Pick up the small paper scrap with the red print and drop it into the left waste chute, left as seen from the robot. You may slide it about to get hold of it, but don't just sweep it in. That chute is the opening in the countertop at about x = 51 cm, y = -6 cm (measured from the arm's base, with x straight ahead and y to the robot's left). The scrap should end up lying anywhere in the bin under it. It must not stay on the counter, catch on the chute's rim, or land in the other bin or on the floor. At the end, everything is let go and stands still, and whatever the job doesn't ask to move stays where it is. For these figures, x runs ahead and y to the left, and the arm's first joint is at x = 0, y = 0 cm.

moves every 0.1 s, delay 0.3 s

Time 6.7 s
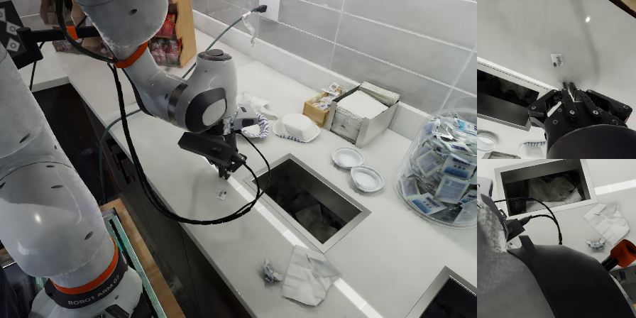C543 R494650393502600500412502548014e445500331

hold
hold
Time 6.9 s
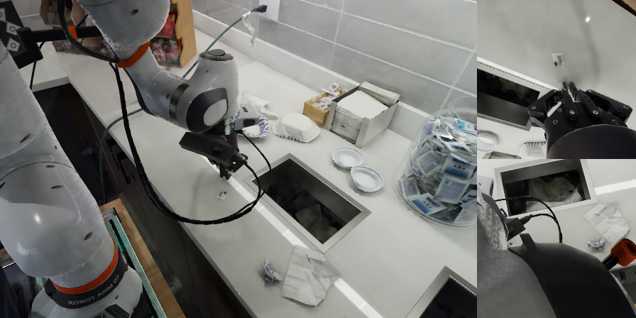C543 R495650393502600500412502548014e446500331

hold
R500496500
R500491500
R503481499
R506471498
R522460493
R537451489
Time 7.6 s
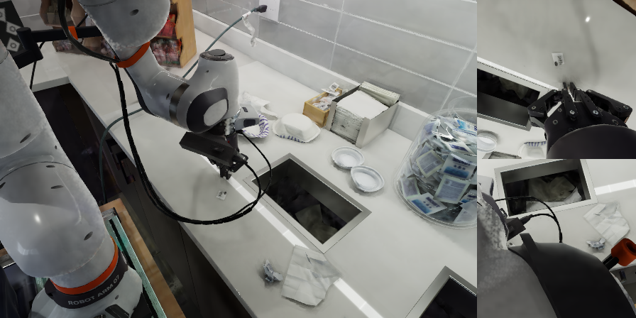C543 R495650393502600500412502548014e446500331

R557454481
R570461476
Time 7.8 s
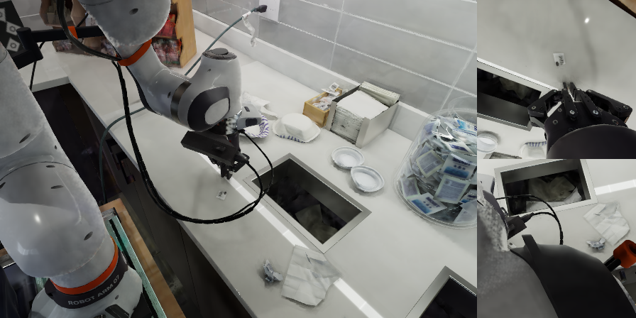C543 R496648392501600500412501548014e445499330

R578476474
R580489474
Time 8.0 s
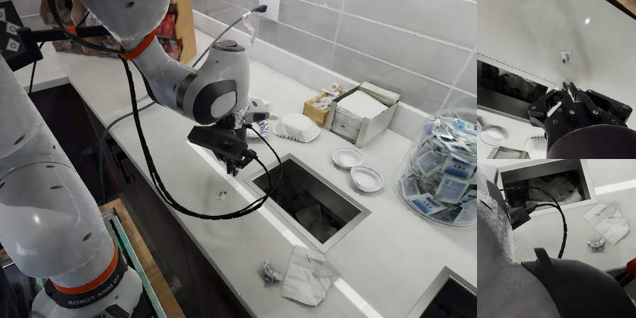C543 R500645391501600499412501548014e444499328

R561497483
R542502492
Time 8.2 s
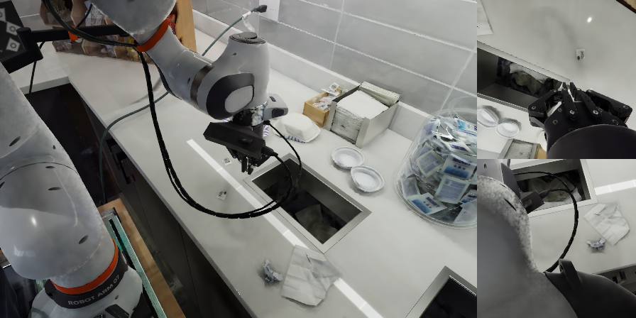C543 R513639386502600500412501548014e445499326

R532505498
R531505500
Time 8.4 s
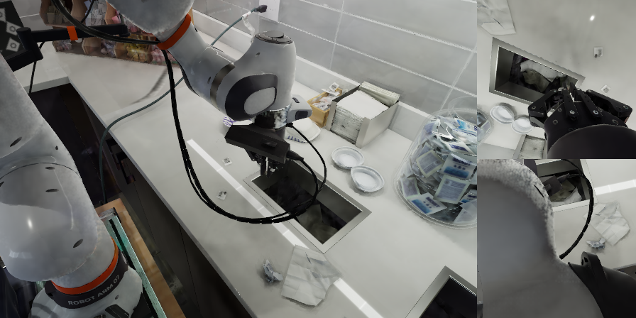C543 R525637381502600501413502549014e448499326

R542510495
R553516490
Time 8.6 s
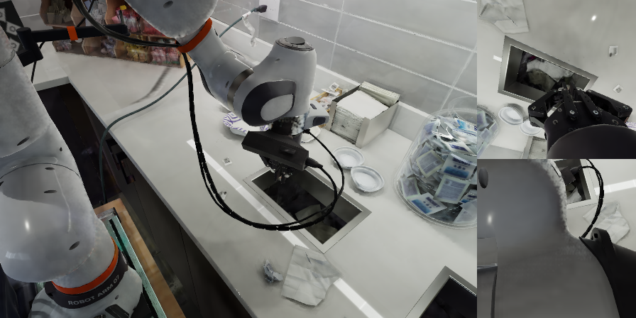C543 R531638379502600501413501549014e452500327

R543512494
R529507500
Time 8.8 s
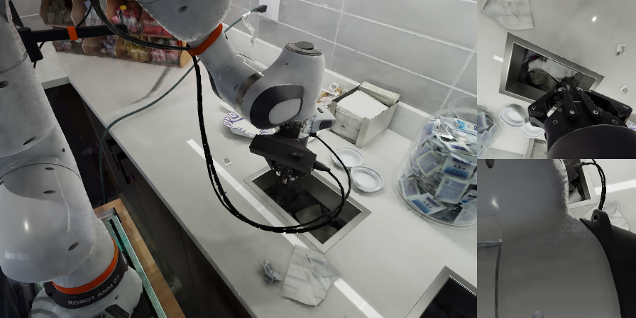C543 R535641378501600500412501548014e457502330

R515499508
R506493513
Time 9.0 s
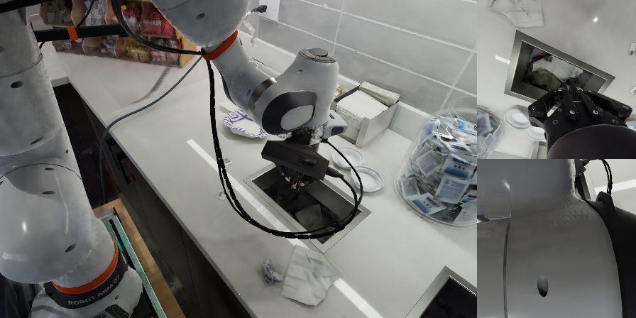C543 R542644374501600499412501548014e461504331

R503489513502500498490
R502488512502500498490
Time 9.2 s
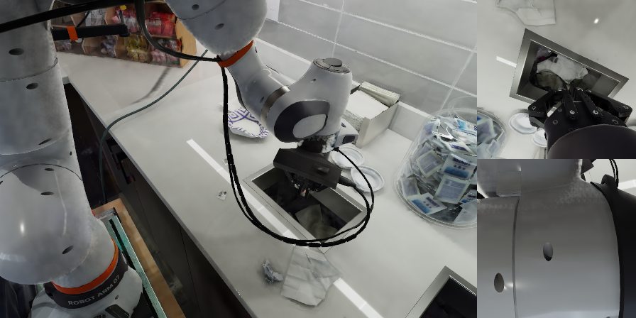C543 R546647372500600498412501548014e466506333

R501489511502500498490
R499491507
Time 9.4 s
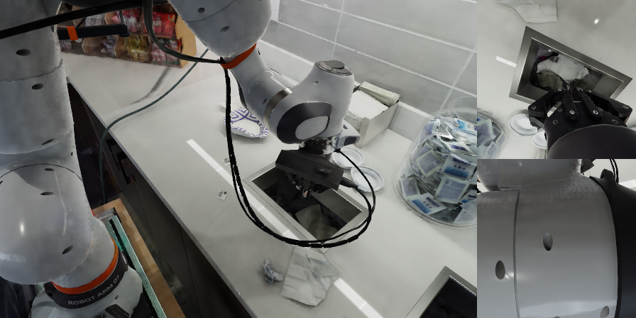C543 R547647373500600498412501548014e467506333

R498493503
R497496500
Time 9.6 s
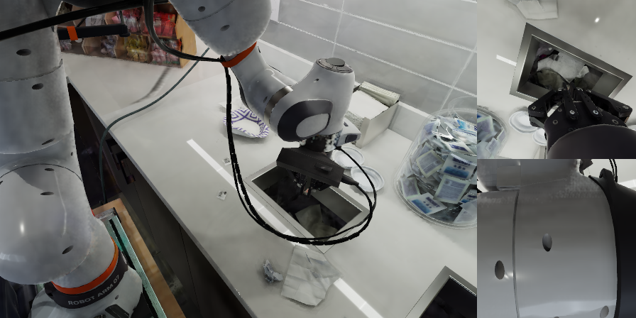C543 R548646374501600499412501548014e467506333

R497499498
R496501497
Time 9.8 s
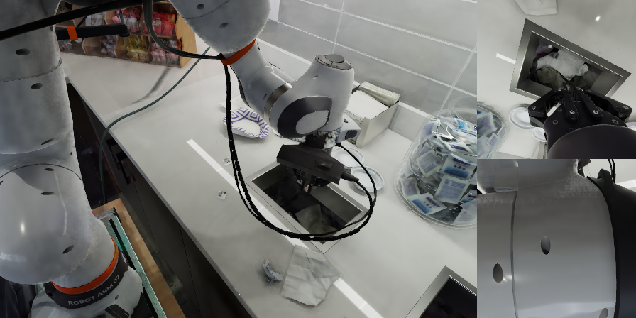C543 R548645376502600500412501547014e466506333

R496502497
R496501497
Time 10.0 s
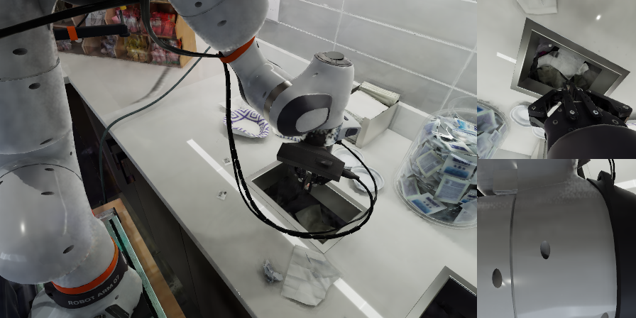C543 R548644376502600500412502547014e466506333

R498500498
hold
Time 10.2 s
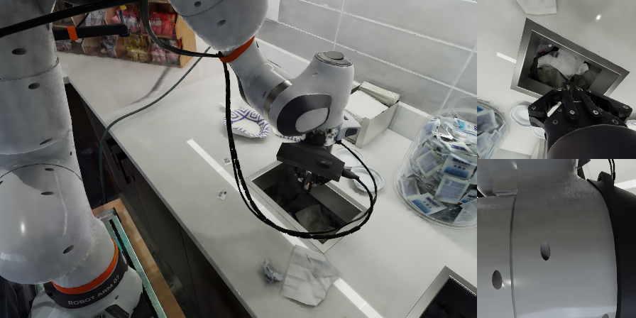C543 R548644376502600500412502547014e465506333

hold
hold
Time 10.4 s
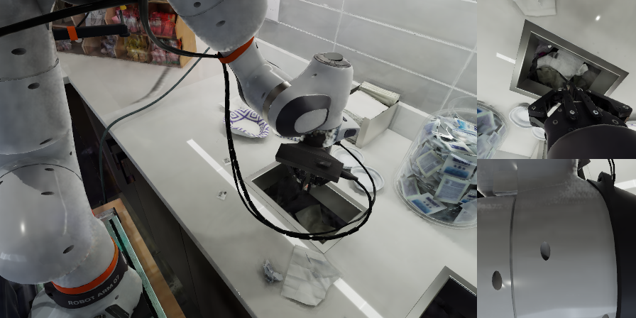C543 R547645376502600500412501547014e465506333

hold
hold
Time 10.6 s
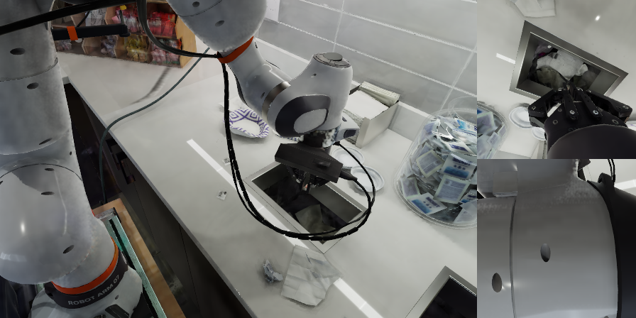C543 R547644376502600500412501548014e465505333

hold
R501500499500500500540
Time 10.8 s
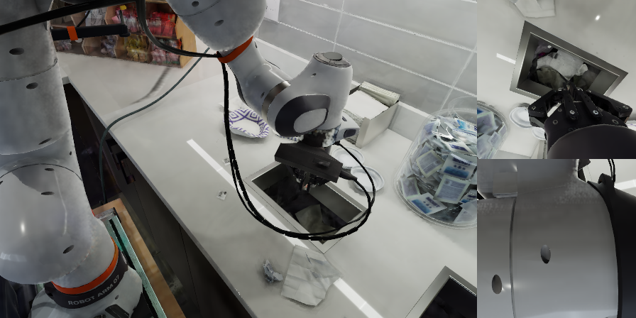C543 R547644376502600500412501548014e465505333

R501500499500500500540
R501498499500500500540
R501496500500499500540
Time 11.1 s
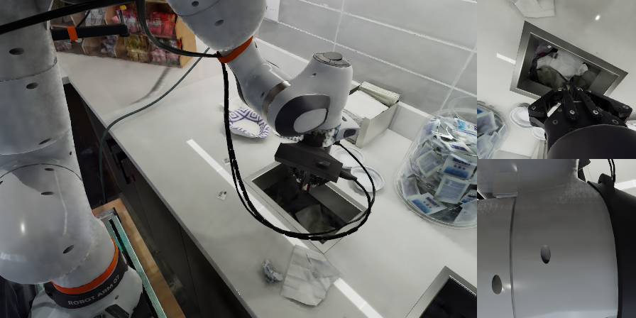C543 R547644376502600500412501548015e465505333

R500484499500499500540
R498473499500499500540
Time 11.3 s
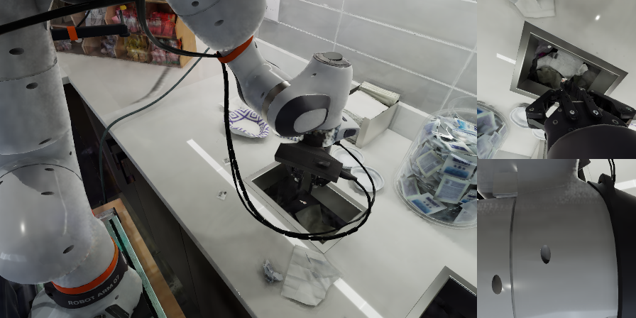C543 R547644376502600500412501548030e465505333

R495459497500499500535
R491448495499499501525
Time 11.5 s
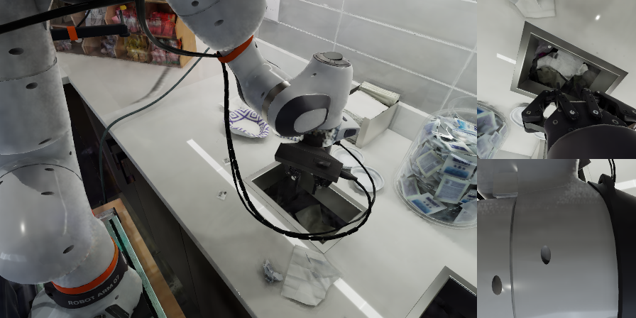C543 R547644376502600500412502548048e465505333

R489446493499499501517
R488448492499499502507
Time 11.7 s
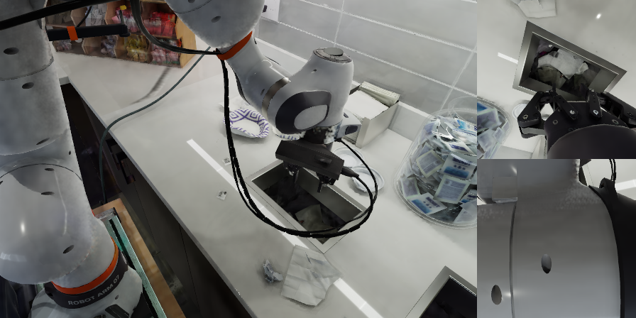C543 R548642376503600501412502548062e464505332

R489462492
R490474492
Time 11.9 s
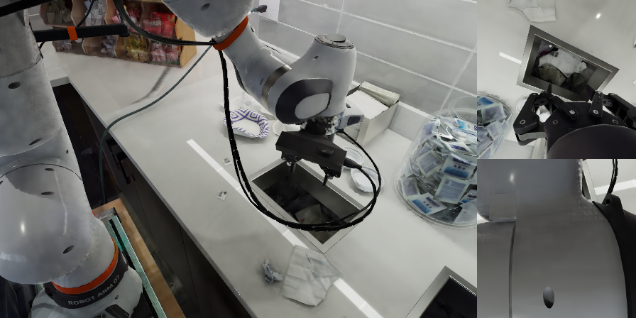C543 R548634376503600501412502548084e459502329

R492488494
R494496495
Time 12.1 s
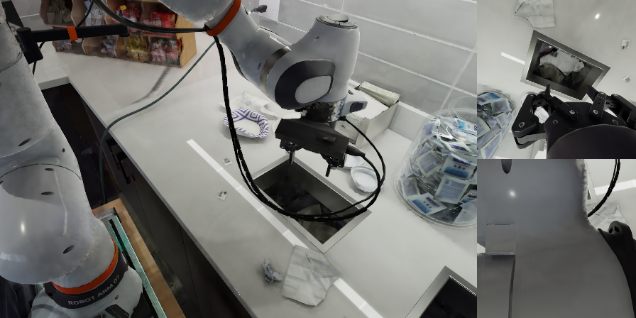C543 R546626376503600502412502548088e454501326

R496500496
R497501496
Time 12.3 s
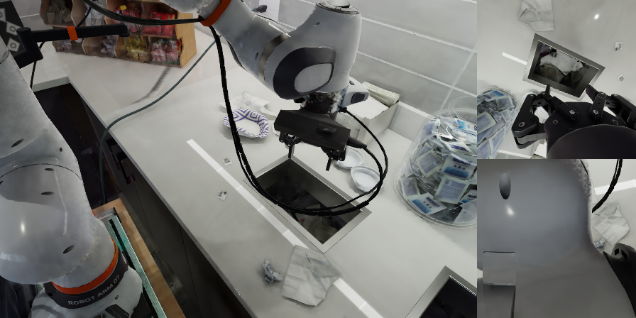C543 R546622375503600502412502548088e451500325

R498500496
R498500497
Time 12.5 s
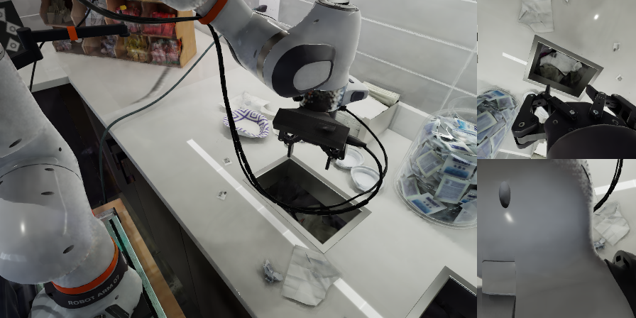C543 R545621375503600502412502548088e450499324

R499500497
R501499498
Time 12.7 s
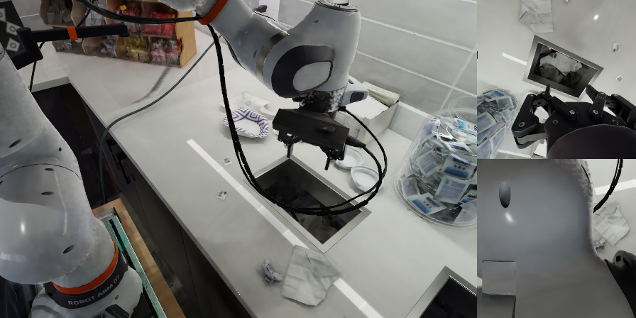C543 R545621375503600502412502548088e450499324

R502498499
R503498499
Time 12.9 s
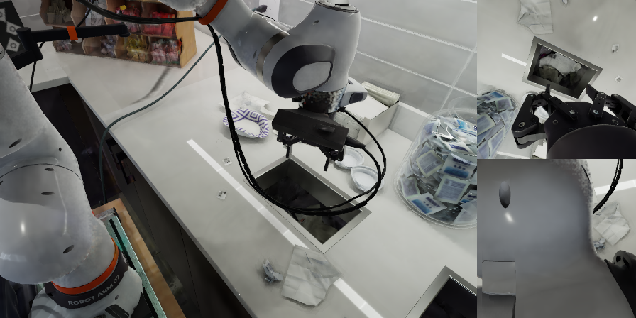C543 R544622374502600501412501548088e450499324

R503498500
R503499500
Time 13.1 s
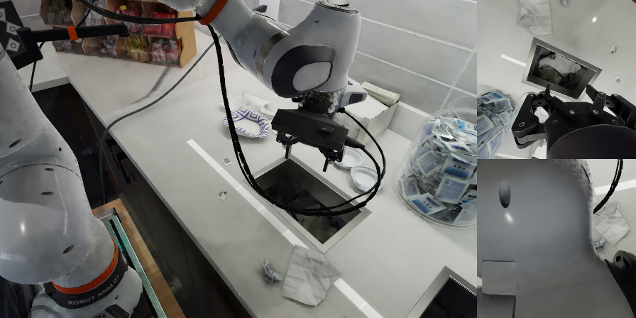C543 R544622374501600501412501548088e450499324

hold
hold
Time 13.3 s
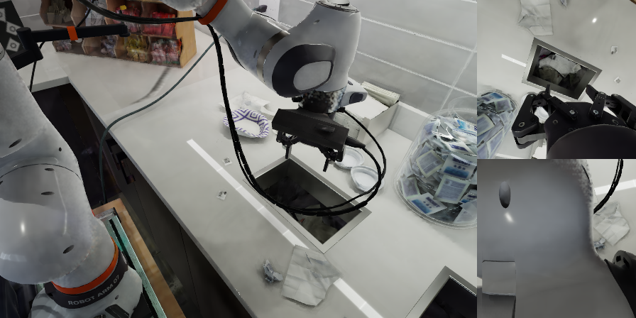C543 R544622374501600501412501548088e450499324

hold
hold
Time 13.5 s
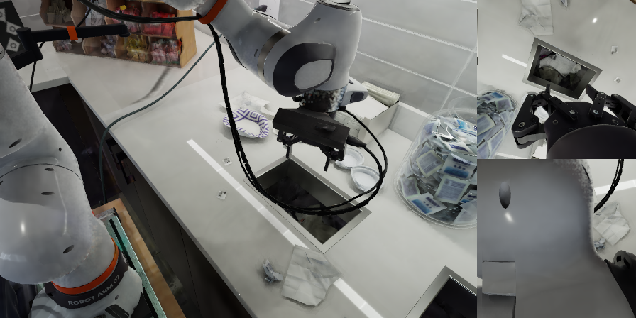C543 R544621374502600501412501548088e450499324

hold
hold
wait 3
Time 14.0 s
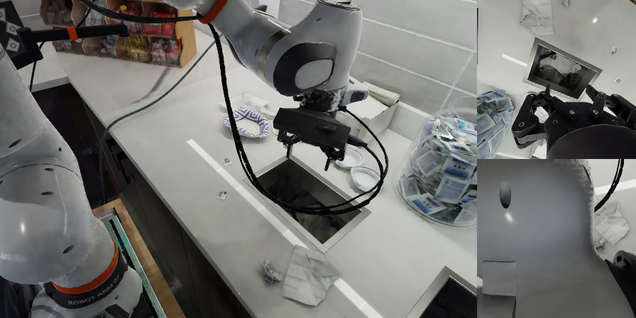C543 R544621374502600500412501547088e450499324

hold
hold
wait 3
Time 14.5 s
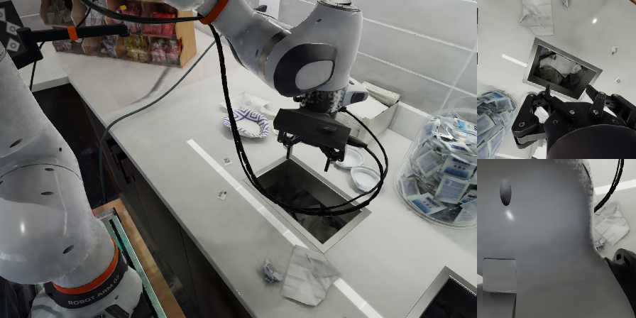C543 R544622374501600500412501547088e450499324

done
